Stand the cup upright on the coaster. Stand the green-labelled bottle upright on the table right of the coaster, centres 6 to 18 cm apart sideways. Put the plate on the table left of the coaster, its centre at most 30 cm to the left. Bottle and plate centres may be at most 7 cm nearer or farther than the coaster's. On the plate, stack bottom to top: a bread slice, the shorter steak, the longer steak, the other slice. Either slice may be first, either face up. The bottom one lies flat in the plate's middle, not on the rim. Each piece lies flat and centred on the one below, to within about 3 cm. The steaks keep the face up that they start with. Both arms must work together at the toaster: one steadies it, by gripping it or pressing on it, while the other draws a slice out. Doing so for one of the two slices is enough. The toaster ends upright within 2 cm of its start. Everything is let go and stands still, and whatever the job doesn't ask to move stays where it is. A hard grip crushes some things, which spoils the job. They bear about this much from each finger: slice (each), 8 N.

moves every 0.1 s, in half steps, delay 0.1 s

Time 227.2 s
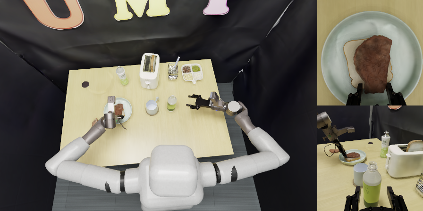C569 R543756357405521524525500597053e638718271 L424800342495593538599501511056e384714255

L500504498
L501506496
L499506494
L499504496
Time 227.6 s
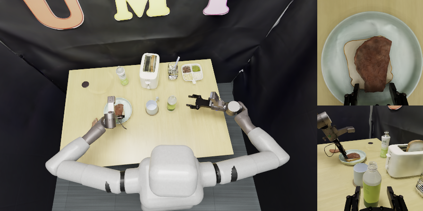C569 R543756357405521524525500597053e638718271 L424800342495592538599500512059e384714255

hold
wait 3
L500478500
L500454500
L468440485502504500500
